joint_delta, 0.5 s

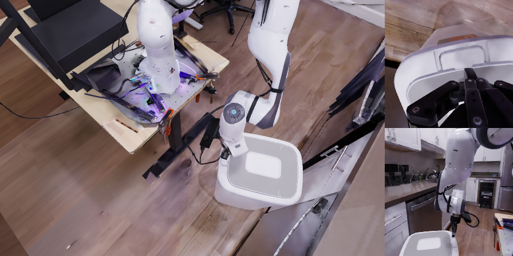R joints 46 51 -37 -135 101 151 -95, 418 -43 -277, 8 4 -100, -30 95 2, 0. Camera 516 -398 626, -30 34 -89, 75 66 0

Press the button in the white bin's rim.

R499512505499540506463500
